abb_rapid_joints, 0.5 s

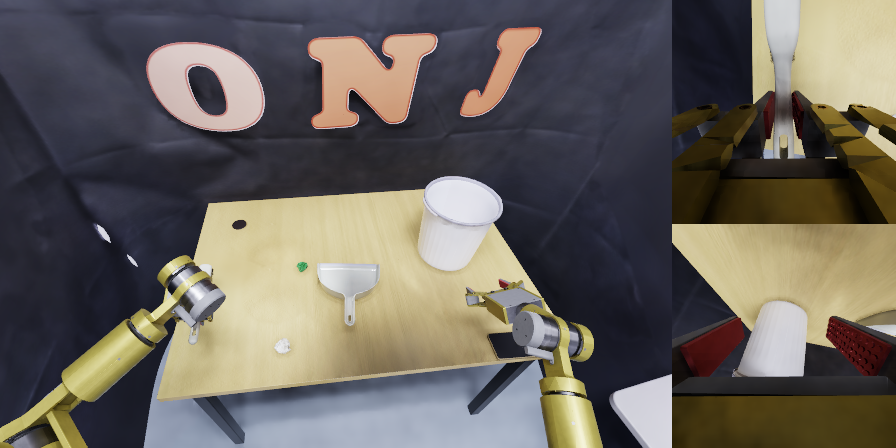R joints -94 114 -85 105 -13 -48 -29, 578 -421 165, 77 -1 -64, -15 97 -20, 83. L joints -103 -89 132 -94 12 101 -46, 488 367 138, 24 25 -94, 14 -96 -23, 18. Torso joints 402. Base. Camera 58 -1 921, 71 0 -70, 0 -100 0
T_ROB_R: MoveAbsJ [-94.4,114.0,-84.6,105.2,-12.9,-48.1,-28.7], vmax, fine, tool0;
T_ROB_R: g_MoveTo 83.0;
T_ROB_L: MoveAbsJ [-102.6,-89.4,132.3,-93.5,12.0,101.5,-45.6], vmax, fine, tool0;
T_ROB_L: g_MoveTo 18.1;
Set_torso [401.9];
Set_base [0.0,0.0,0.0];

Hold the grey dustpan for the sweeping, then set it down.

T_ROB_L: g_MoveTo 0.0;
Set_base [-8.1,23.1,2.7];
